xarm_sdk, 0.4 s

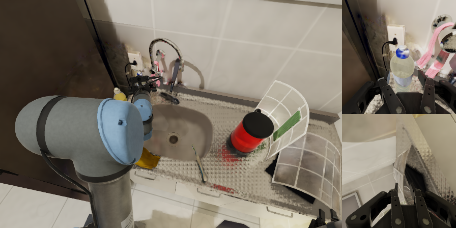R 309 -573 77, 93 -30 -20, -7 40 -92, 32. L 706 304 156, 82 37 -43, 41 -91 0, 71. Camera 152 3 792, 53 13 -84, 24 -97 0
right.set_servo_cartesian([308.8, -573.2, 76.7, -102.6, 20.3, -112.3])
right.set_gripper_position(312)
left.set_servo_cartesian([705.9, 304.2, 156.3, 180.0, -64.4, 24.1])
left.set_gripper_position(692)

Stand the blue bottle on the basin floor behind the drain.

right.set_servo_cartesian([308.8, -573.2, 76.6, -102.5, 20.3, -112.3])
right.set_gripper_position(309)
left.set_servo_cartesian([719.1, 311.9, 158.0, 180.0, -64.4, 23.5])
left.set_gripper_position(308)
